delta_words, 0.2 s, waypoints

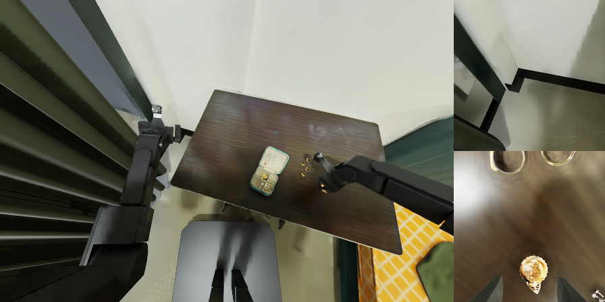R 404 605 183, 0 100 0, 84 0 54, 35. L -247 511 393, -10 55 83, 99 17 1, 99. Base. Camera 643, 2 88 48, 100 -2 0

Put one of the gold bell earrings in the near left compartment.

R right 6 down 10 near 1 ccw 5 open 1 L right 0 tipaway 0 B500500500
